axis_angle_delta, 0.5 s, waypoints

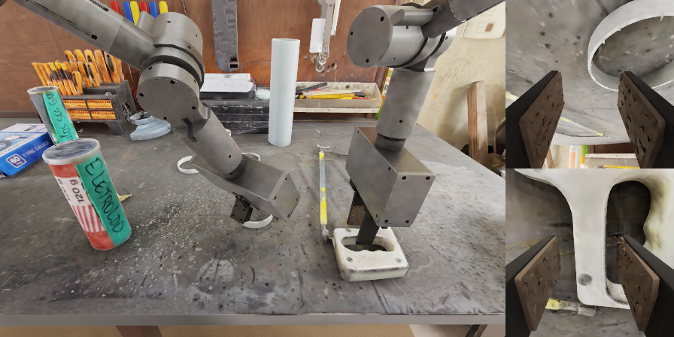R 379 -192 31, 1 1 -100, -100 3 -1, 37. L 422 -33 42, 45 -35 -82, 62 79 0, 35. Base. Head 0 32. Camera 76 -2 342, 85 0 -53, 0 -100 0

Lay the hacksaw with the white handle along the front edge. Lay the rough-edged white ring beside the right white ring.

right position: 0.0 0.0 -0.8; gripper: 3.8
left position: 0.4 -0.5 -1.6; rotation: -0.69 -0.71 -0.12 0.4; gripper: 2.4
base: 0.0 0.0 0.0
head: 0.0 -0.1
